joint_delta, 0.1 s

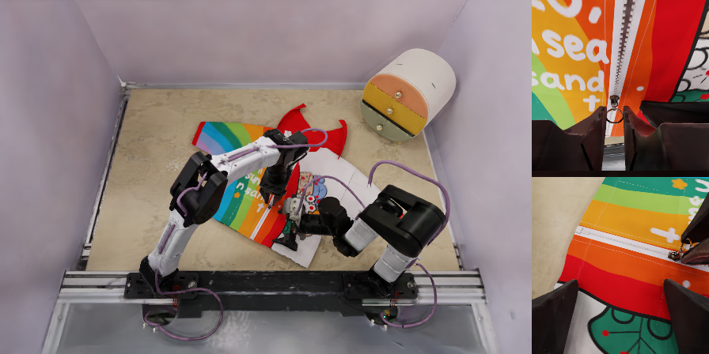R joints 44 98 11 66 -33 -14, 173 -23 34, 19 92 -33, 98 -19 3, 86. L joints -48 129 105 -67 1 -28, 252 -4 48, -4 1 -100, -35 -94 1, 18. Camera -148 16 971, 46 0 -89, 0 -100 0

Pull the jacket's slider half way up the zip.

R501503493479477494501 L515534556483490519482
